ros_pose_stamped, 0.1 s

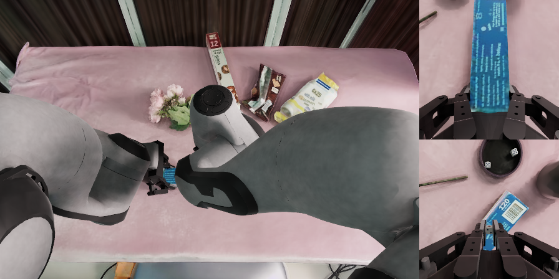R 408 -37 103, 2 0 -100, -80 -60 -2, 10. L 386 89 25, 0 -50 -86, -100 -1 0, 43. Camera 128 -33 872, 41 1 -91, -3 -100 -2
right_pose: {position: {x: 0.4083, y: -0.0372, z: 0.1032}, orientation: {x: -0.896, y: 0.445, z: -0.011, w: 0.005}}
right_gripper: {position: 0.0097}
left_pose: {position: {x: 0.3864, y: 0.0887, z: 0.0251}, orientation: {x: 0.685, y: -0.680, z: 0.185, w: 0.183}}
left_gripper: {position: 0.0429}

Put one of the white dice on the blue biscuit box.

right_pose: {position: {x: 0.3908, y: -0.0127, z: 0.0956}, orientation: {x: -0.870, y: 0.492, z: 0.000, w: 0.000}}
right_gripper: {position: 0.0003}
left_pose: {position: {x: 0.3865, y: 0.0887, z: 0.0252}, orientation: {x: 0.685, y: -0.680, z: 0.185, w: 0.183}}
left_gripper: {position: 0.0430}
